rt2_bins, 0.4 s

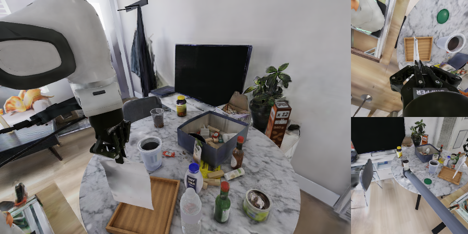R 283 -77 290, 1 0 -100, 92 40 1, 9. Camera 153 -401 572, 66 58 -48, 64 -77 -6

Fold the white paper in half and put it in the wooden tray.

0 129 115 96 127 128 129 254
